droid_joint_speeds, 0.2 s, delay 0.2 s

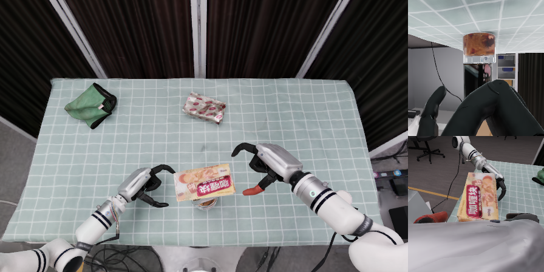R joints 56 -52 2 -119 -55 44 18, 374 -96 257, -25 84 -48, 96 28 -2, 89, tips -19 79 135, -25 154 144, -26 82 86, -46 82 82, -62 81 71. L joints -35 -94 -1 -76 86 56 -39, 361 107 105, -14 -95 -28, 99 -15 2, 89, tips 10 78 136, 22 153 146, 27 81 88, 40 86 67, 56 85 55. Camera 195 -2 911, 39 1 -92, 2 -100 0

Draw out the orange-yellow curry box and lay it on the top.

[-0.02, -0.03, 0.00, 0.00, 0.00, 0.01, -0.02, 0.01, 0.000, 0.000, 0.000, 0.000, 0.000, 0.000, 0.000, 0.000, 0.000, 0.000, 0.000, 0.000, 0.000, 0.000, 0.000, 0.00, 0.00, 0.00, 0.00, 0.00, 0.00, 0.00, 0.00, 0.000, 0.000, 0.000, 0.000, 0.000, 0.000, 0.000, 0.000, 0.000, 0.000, 0.000, 0.000, 0.000, 0.000, 0.000]
